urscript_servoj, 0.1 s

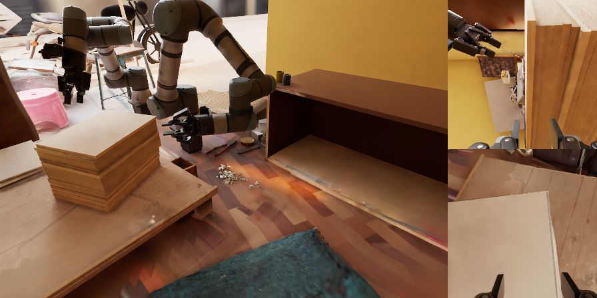R joints -25 -130 -49 -62 81 36, 524 425 319, 34 36 -87, 49 -86 -16, 61. L joints 8 -114 -105 -142 37 270, 302 661 223, 87 -50 0, 0 0 -100, 34. Camera 666 1462 614, -53 -69 -49, -78 63 -3
servoj([-0.4307, -2.2742, -0.8587, -1.0859, 1.4098, 0.6226]) # right
rq_move(79) # right
servoj([0.1310, -1.9814, -1.8321, -2.4751, 0.6512, 4.7092]) # left
rq_move(157) # left

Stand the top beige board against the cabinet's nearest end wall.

servoj([-0.4352, -2.2782, -0.8642, -1.0814, 1.4213, 0.6156]) # right
rq_move(80) # right
servoj([0.1310, -1.9814, -1.8321, -2.4751, 0.6512, 4.7078]) # left
rq_move(155) # left
